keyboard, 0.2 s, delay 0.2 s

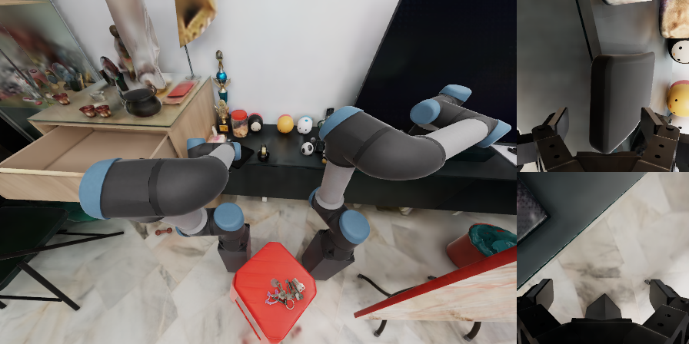R 694 522 609, 1 100 2, 70 1 -72, 85. L -148 677 675, 41 51 75, 24 -86 45, 65. Camera 1277, 1 73 68, 100 -1 0

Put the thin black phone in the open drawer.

L> d4 f5 w8 i7 l4 x1
